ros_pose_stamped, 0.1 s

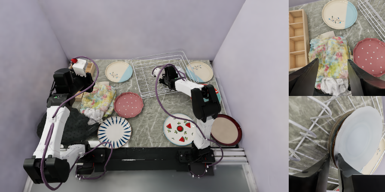R 488 -190 72, 69 9 -72, 67 -43 60, 17. L 326 281 280, 87 -23 -43, -26 -97 0, 54. Camera -174 3 955, 52 -2 -85, -1 -100 2
right_pose: {position: {x: 0.4881, y: -0.1900, z: 0.0725}, orientation: {x: 0.775, y: 0.507, z: 0.339, w: 0.164}}
right_gripper: {position: 0.0167}
left_pose: {position: {x: 0.3263, y: 0.2806, z: 0.2800}, orientation: {x: 0.839, y: -0.111, z: 0.528, w: 0.069}}
left_gripper: {position: 0.0540}

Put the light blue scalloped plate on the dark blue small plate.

right_pose: {position: {x: 0.4792, y: -0.1814, z: 0.0941}, orientation: {x: 0.775, y: 0.504, z: 0.345, w: 0.164}}
right_gripper: {position: 0.0159}
left_pose: {position: {x: 0.3266, y: 0.2807, z: 0.2799}, orientation: {x: 0.839, y: -0.111, z: 0.528, w: 0.070}}
